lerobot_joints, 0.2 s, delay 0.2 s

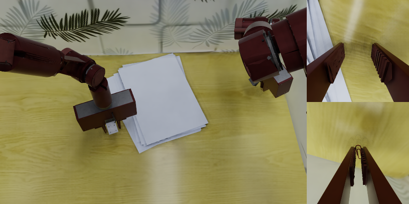R joints -139 -114 -111 92 -156 -44 56, 544 -403 47, 2 -25 -97, 94 33 -7, 7. L joints 157 -102 -106 -83 20 -31 -52, 426 100 28, 0 0 -100, -30 95 0, 37. Camera 62 -17 893, 46 -2 -89, -4 -100 0
{"right_j1.pos": -139.5, "right_j2.pos": -113.6, "right_j3.pos": -111.0, "right_j4.pos": 92.4, "right_j5.pos": -156.0, "right_j6.pos": -44.0, "right_j7.pos": 55.7, "right_grip.pos": 8, "left_j1.pos": 157.5, "left_j2.pos": -102.2, "left_j3.pos": -106.0, "left_j4.pos": -82.6, "left_j5.pos": 19.7, "left_j6.pos": -31.3, "left_j7.pos": -52.2, "left_grip.pos": 40}

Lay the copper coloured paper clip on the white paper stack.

{"right_j1.pos": -138.7, "right_j2.pos": -113.4, "right_j3.pos": -108.9, "right_j4.pos": 91.9, "right_j5.pos": -155.8, "right_j6.pos": -45.1, "right_j7.pos": 44.7, "right_grip.pos": 4, "left_j1.pos": 157.0, "left_j2.pos": -102.3, "left_j3.pos": -106.3, "left_j4.pos": -82.4, "left_j5.pos": 19.6, "left_j6.pos": -31.8, "left_j7.pos": -52.5, "left_grip.pos": 40}
